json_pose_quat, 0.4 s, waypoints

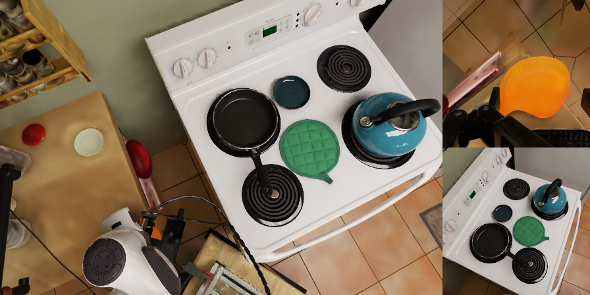R 41 462 20, -6 7 -100, -96 -28 4, 87. Camera 217 317 791, 22 14 -97, 52 -85 0
{"arm": {"position": [0.041, 0.462, 0.020], "rotation": [0.012, -0.800, 0.598, 0.046], "gripper": 0.087}}

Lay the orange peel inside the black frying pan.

{"arm": {"position": [0.046, 0.457, -0.004], "rotation": [0.027, -0.777, 0.628, 0.036], "gripper": 0.088}}
